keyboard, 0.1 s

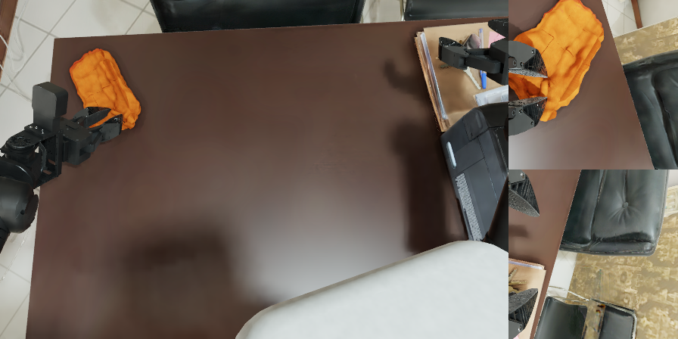R 374 647 465, -25 58 77, 94 -4 33, 92. L -302 824 379, 34 65 68, 89 0 -45, 25. Camera 852, 0 95 30, 100 0 0

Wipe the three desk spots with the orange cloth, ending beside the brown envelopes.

L> d11 s5 e1 x25
